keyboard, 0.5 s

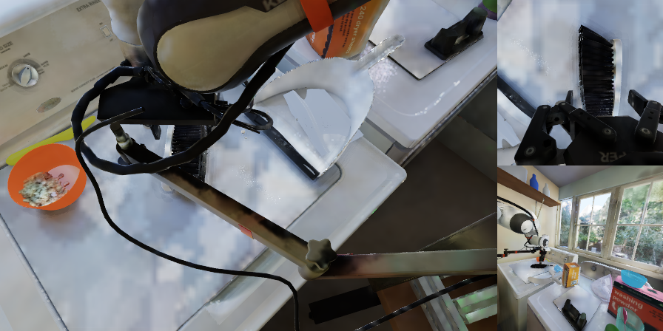R -109 469 297, 2 100 -9, -100 2 3, 84. Camera 533, 0 89 46, 100 0 0

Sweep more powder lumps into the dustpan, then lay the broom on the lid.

-
